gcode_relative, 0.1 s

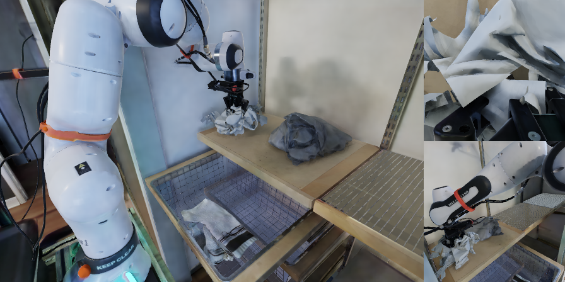R 628 215 78, 4 1 -100, -4 100 1, 23. Camera 10 -436 415, 52 72 -45, 79 -61 -8

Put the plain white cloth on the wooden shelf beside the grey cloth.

G91 G1 X0.9 Y0.3 Z-4.3 A0.0 B0.0 C0.0 S0.0
